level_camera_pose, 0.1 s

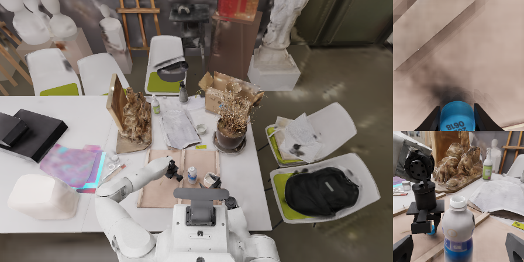R 65 1328 546, -69 4 73, 73 0 69, 83. L -168 1523 657, 1 100 0, -65 1 -76, 30. Camera 1552, 1 82 57, 100 -1 0
R516832386431504573573500569083 L458881414501600500435501424030

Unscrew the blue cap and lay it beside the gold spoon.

R517831386431504572572501569084 L458882414500600500434501425048
